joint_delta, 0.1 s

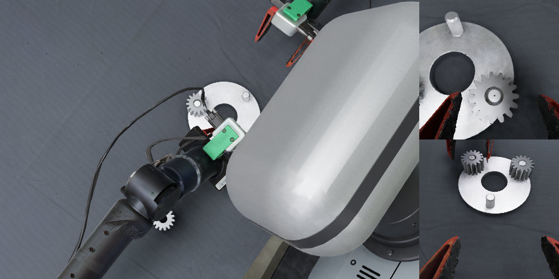R joints 2 104 -51 13 -25 -58, 269 -225 88, 8 79 -61, 99 -11 0, 63. L joints -3 154 -59 31 52 14, 243 -38 35, -16 -65 -74, -97 24 0, 63. Camera 170 125 958, 11 -16 -98, -82 -57 0

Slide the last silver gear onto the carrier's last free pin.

R500500500500500500501 L481393552458470537501
